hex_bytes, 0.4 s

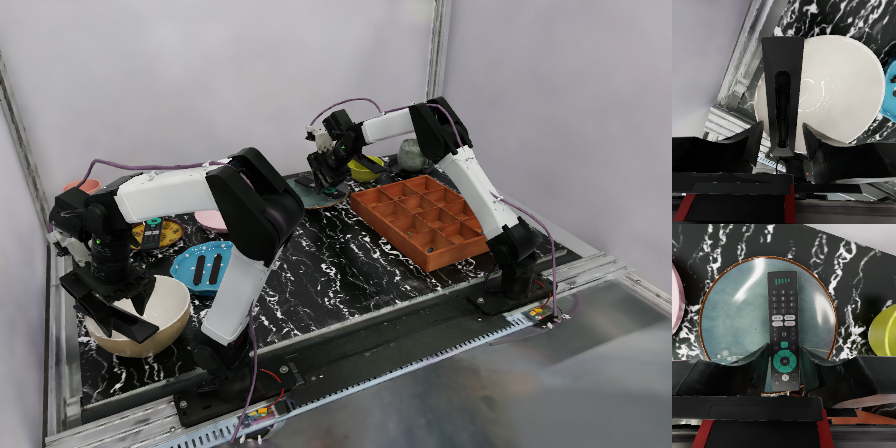R -32 664 1340, -49 72 50, 71 -1 70, 44. L -376 600 701, -32 93 19, 51 0 86, 60. Camera 705, 0 51 86, 100 0 0

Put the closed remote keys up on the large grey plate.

8018047FD800800800A8D7E880380E7F37F77FE4A4
